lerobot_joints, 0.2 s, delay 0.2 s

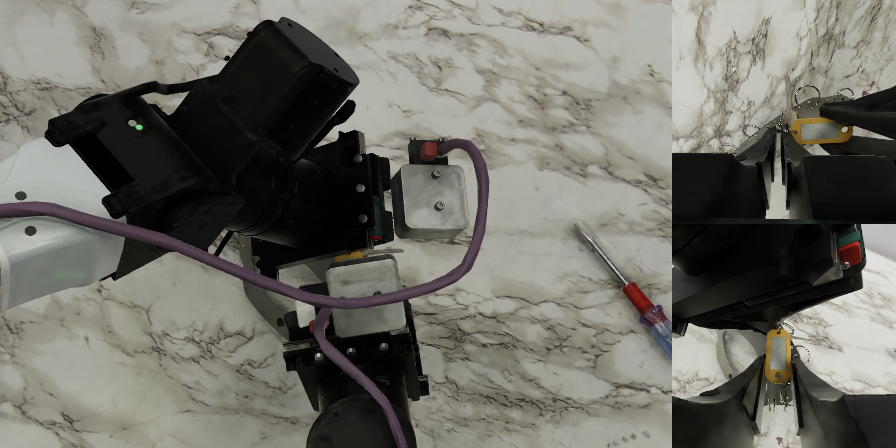R joints 57 105 50 42 29 -2, 334 58 120, 87 45 -21, 48 -87 14, 20. L joints -28 101 77 -32 17 34, 372 85 116, 35 -50 -79, -89 -43 -12, 3. Camera 134 -4 755, 36 14 -92, 37 -93 0
{"right_j1.pos": 57.5, "right_j2.pos": 104.7, "right_j3.pos": 49.9, "right_j4.pos": 42.0, "right_j5.pos": 29.0, "right_j6.pos": -2.2, "right_grip.pos": 24, "left_j1.pos": -27.7, "left_j2.pos": 100.9, "left_j3.pos": 77.1, "left_j4.pos": -31.8, "left_j5.pos": 17.4, "left_j6.pos": 33.8, "left_grip.pos": 3}

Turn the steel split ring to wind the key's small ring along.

{"right_j1.pos": 57.9, "right_j2.pos": 104.8, "right_j3.pos": 49.3, "right_j4.pos": 41.7, "right_j5.pos": 27.9, "right_j6.pos": -2.4, "right_grip.pos": 0, "left_j1.pos": -31.2, "left_j2.pos": 107.3, "left_j3.pos": 88.6, "left_j4.pos": -46.6, "left_j5.pos": 8.6, "left_j6.pos": 35.6, "left_grip.pos": 0}
